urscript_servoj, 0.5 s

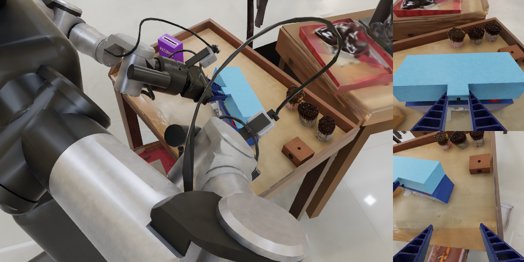R joints -30 -99 56 -143 -16 37 11, 348 -243 192, 66 24 -71, 3 -95 -30, 69. L joints -47 28 -63 -105 -7 66 21, 469 -41 148, 80 -30 -52, -36 -93 0, 30. Camera -23 -537 853, 39 48 -79, 78 -63 0
servoj([-0.5279, -1.7192, 0.9736, -2.4926, -0.2860, 0.6388, 0.1880]) # right
rq_move(85) # right
servoj([-0.8176, 0.4814, -1.1082, -1.8247, -0.1227, 1.1487, 0.3728]) # left
rq_move(181) # left

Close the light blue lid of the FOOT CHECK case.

rq_move(83) # right
servoj([-0.7719, 0.4840, -1.1368, -1.8155, -0.1768, 1.1245, 0.3456]) # left
rq_move(142) # left
